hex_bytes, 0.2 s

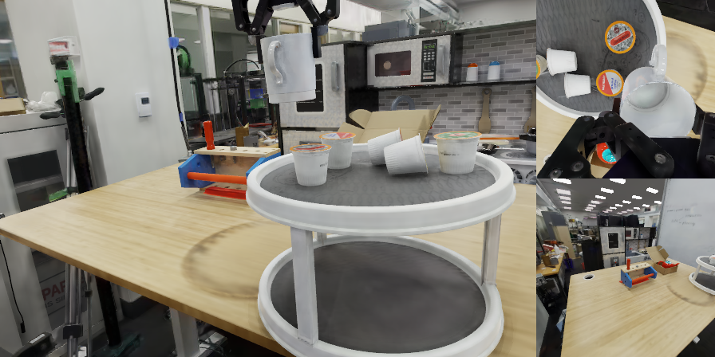R 30 -19 526, 1 100 0, -94 1 34, 72. Camera 310, -2 27 96, 100 9 0

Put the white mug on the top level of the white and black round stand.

8F26F97F67F97FF802A3D
